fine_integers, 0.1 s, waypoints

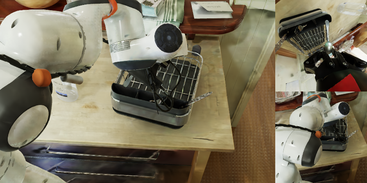R 566 -74 312, 52 35 -78, 7 89 44, 32. Camera -130 -340 1050, 57 25 -78, 40 -92 0
56553,-7436,31213,2504,25532,5743,3173

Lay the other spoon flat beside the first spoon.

54384,-5150,30238,2384,25565,5832,90
